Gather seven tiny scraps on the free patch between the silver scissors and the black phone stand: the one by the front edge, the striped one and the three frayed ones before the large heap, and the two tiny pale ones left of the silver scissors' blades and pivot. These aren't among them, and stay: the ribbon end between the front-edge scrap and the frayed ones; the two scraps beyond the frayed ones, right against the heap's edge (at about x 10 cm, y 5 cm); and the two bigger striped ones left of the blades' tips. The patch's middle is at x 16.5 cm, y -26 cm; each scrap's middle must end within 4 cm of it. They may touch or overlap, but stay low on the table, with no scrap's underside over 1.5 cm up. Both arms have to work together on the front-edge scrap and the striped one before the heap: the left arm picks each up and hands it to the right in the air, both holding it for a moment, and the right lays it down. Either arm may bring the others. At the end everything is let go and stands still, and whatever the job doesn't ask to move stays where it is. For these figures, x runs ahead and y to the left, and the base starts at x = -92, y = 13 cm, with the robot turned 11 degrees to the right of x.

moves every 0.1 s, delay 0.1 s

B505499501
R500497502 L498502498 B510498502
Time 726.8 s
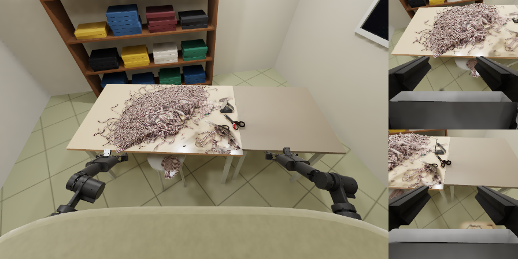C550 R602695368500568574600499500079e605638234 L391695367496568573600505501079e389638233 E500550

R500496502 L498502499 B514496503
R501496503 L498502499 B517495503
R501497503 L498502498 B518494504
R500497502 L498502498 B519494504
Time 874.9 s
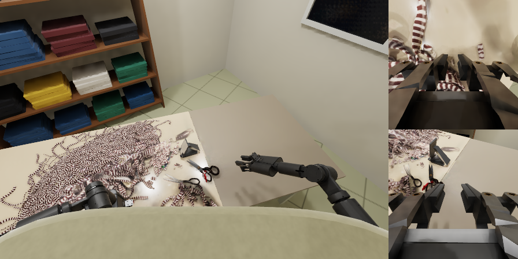C550 R557697358451570553574500567032e627635247 L416734304503600501537500407019e367631253 E500550

L500504500
L500504500
L501504500
L500504500
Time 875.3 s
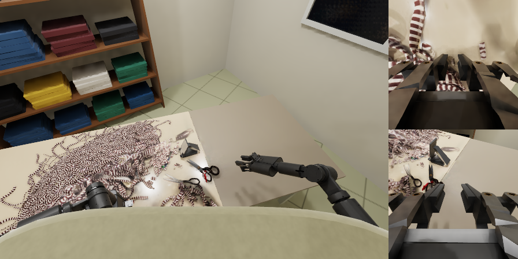C550 R557697358451570553574500567032e627635247 L416735304502600501537500407019e367631253 E500550

L500504500
L500503500
L501503500
L500503500
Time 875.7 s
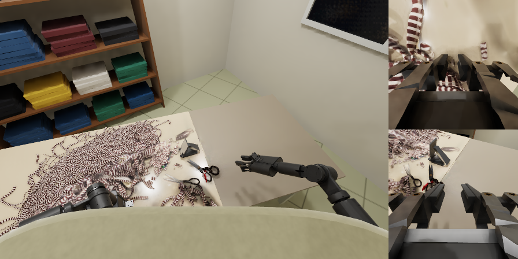C550 R557697358451570553574500567032e627635247 L416737304502600501537500407019e367632253 E500550

L500503500
L500503500
L500502500
L500500500
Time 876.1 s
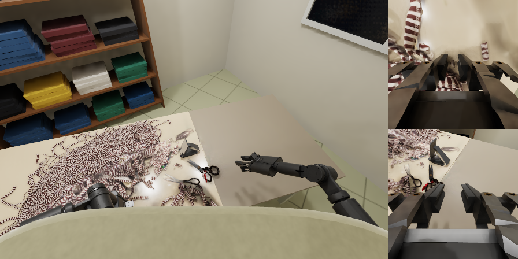C550 R557697358451570553574500567032e627635247 L416738304502600501537500407019e368632253 E500550

hold
L500500500
hold
L500500499
hold
L500500500500500500495
L500500500500500500495
L500500500500500500495
L500500500500500500495
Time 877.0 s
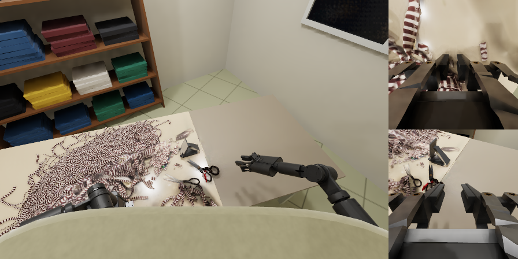C550 R557697358451570553574500567032e627635247 L416738303502600500536500407015e368632253 E500550

L500500500500500500495
L500500500500500500495
L500500501500500500495
L500500500500500500495
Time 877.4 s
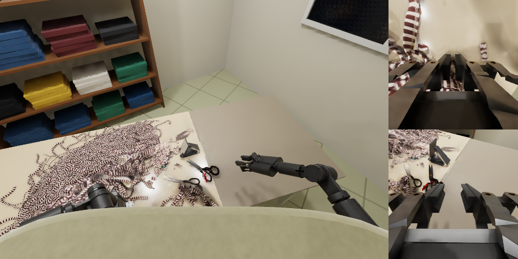C550 R557697358451570553574500567032e627635247 L416738303503600501536500407007e368632253 E500550

L500500500500500500495
L500501500500500500495
L500501500500500500495
L500500500500500500508
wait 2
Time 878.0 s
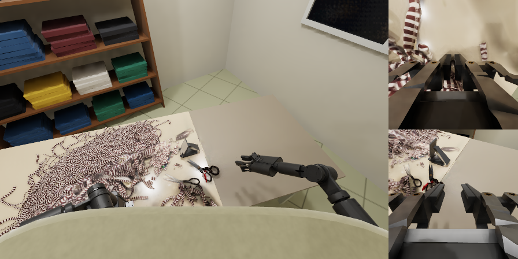C550 R557697358451570553574500567032e627635247 L416738303503600501536500407006e368632253 E500550

hold
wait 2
L503493500
L506485500
L513476512502500499500
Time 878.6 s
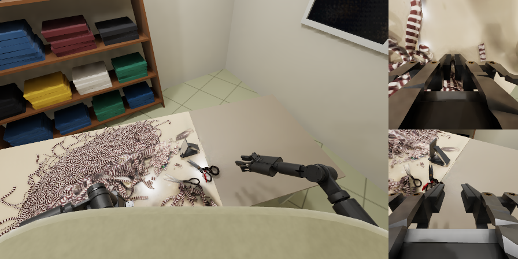C550 R557697358451570553574500567032e627635247 L417736303503600501536500407007e368632253 E500550

L520470522505500498500
L524468529506500497500
L527469532507500496500
L523475528506500497500
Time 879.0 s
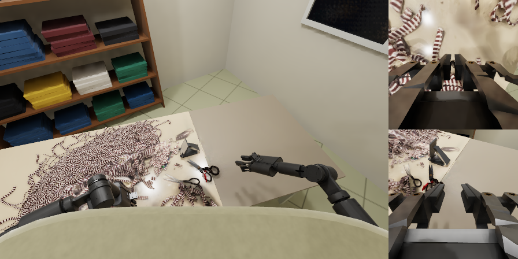C550 R557697358451570553574500567032e627635247 L425723313506600507537505407007e370632257 E500550

L518482521504500498500e513504506
L509491511e509504502
L503497503
hold
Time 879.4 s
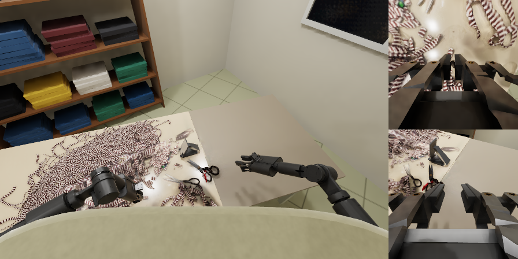C550 R557697358451570553574500567032e627635247 L432717320509599512537508407007e374633259 E500550

hold
hold
L502502503e501501500
L506505510502499499500e506502503
L513509520503498499500e512503507
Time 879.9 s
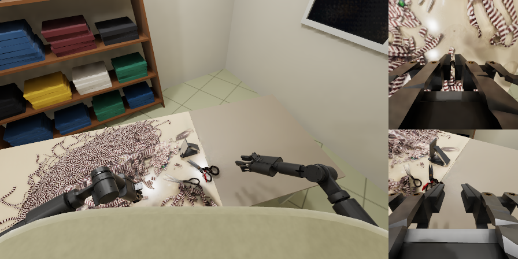C550 R557697358451570553574500567032e627635247 L432717321509599513537509408007e375633260 E500550

L520513528503498498500e520503513
L527515536504498497500e526503517
L531515540505498497500e530502519
L535514542506499497500e534500521
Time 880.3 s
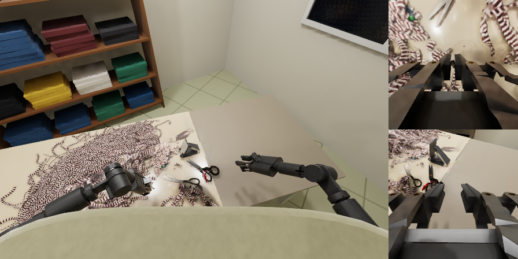C550 R557697358451570553574500567032e627635247 L441723333511598518540512409007e384634265 E500550

L539512543506499497500e536497522
L540510542506500497500e538495523
L541506540506501497500e538492523
L540504535506501498500e536490521
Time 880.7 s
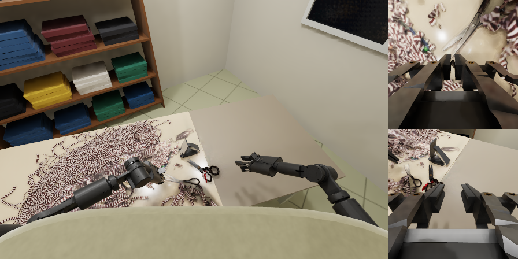C550 R557697358451570553574500567032e627635247 L456729350515595526542518411007e398632274 E500550

L538501531505502498500e534489519
L534500525504503498500e530489516
L528498520504502498500e524490513
L521498514503502499500e517492509
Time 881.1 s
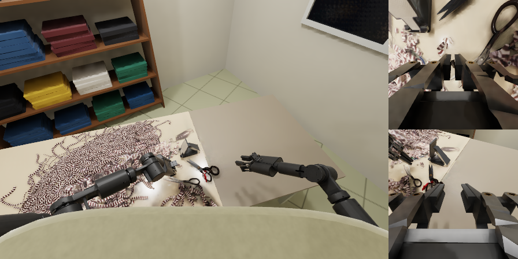C550 R557697358451570553574500567032e627635247 L470729362518593532540523411007e411628282 E500550

L512499508e511495505
L506499503e504499502
hold
hold
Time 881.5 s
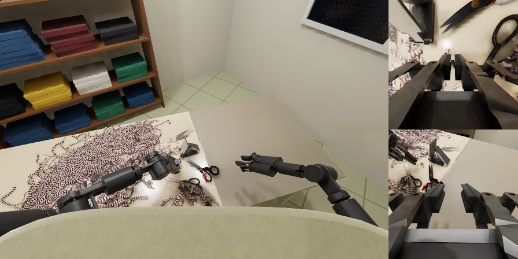C550 R557697358451570553574500567032e627635247 L475729365519592534539525411007e416626284 E500550

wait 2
L501506502
L502512503501499499500
L502508502
L501506501
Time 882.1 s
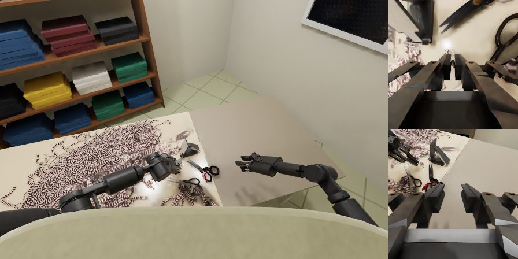C550 R557697358451570553574500567032e627635247 L475732366519592535539525411007e418625284 E500550

L501506501
L501506501
L501505501
L500503500
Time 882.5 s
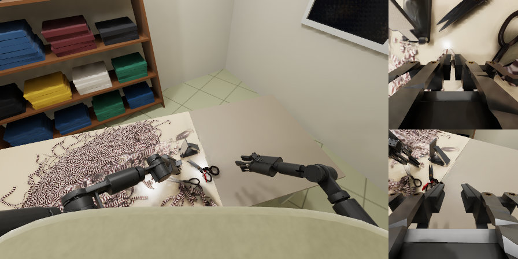C550 R557697358451570553574500567032e627635247 L476734366520592535539525411007e419624285 E500550

hold
L500501500500500500519e498498504
L500501500500500500519e498498504
L501500501500501500515
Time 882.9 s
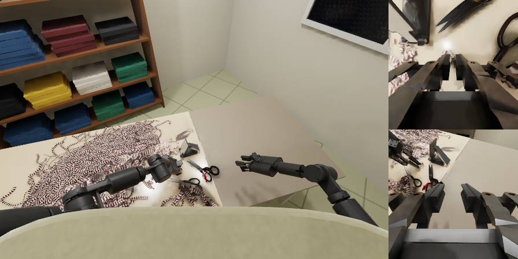C550 R557697358451570553574500567032e627635247 L477734366520592535540525412016e420624286 E500550

hold
hold
hold
hold
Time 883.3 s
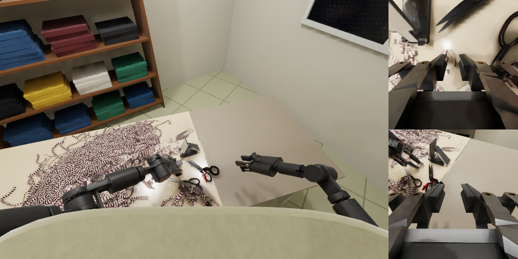C550 R557697358451570553574500567032e627635247 L476734366520592535539525411024e419624286 E500550

L499491499
L499481499
L496476496500500500517
L494474493500500500517
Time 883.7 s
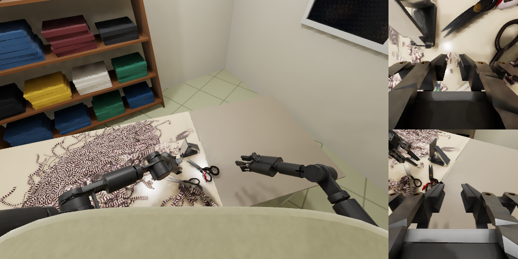C550 R557697358451570553574500567032e627635247 L476728366520591535539525412026e415625285 E500550

L492474492500500501526
L492473492499500500516
L492473493499500500524
L493473493500500500516e491506492
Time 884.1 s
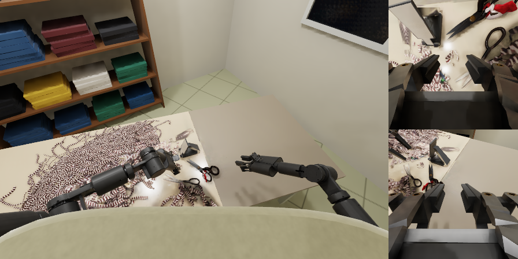C550 R557697358451570553574500567032e627635247 L473716364520591535539525412054e408628283 E500550

L494476493500500500521e494506491
L495479493500500500513
L497489496500500500509
L499498499
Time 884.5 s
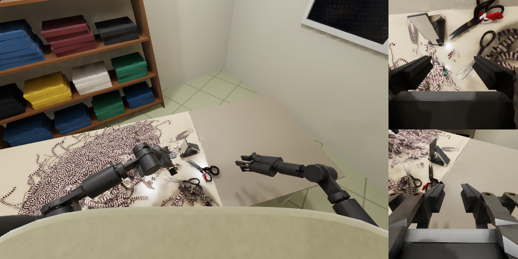C550 R557697358451570553574500567032e627635247 L471706361521591535540525412075e404629280 E500550

hold
hold
hold
hold
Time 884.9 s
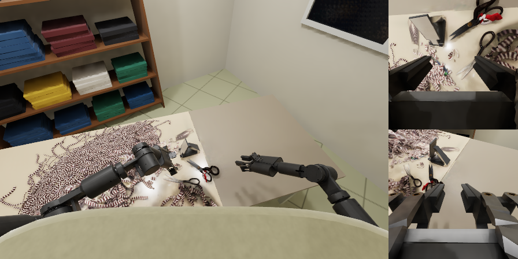C550 R557697358451570553574500567032e627635247 L471706361521591535540525412076e404629280 E500550

hold
hold
hold
hold
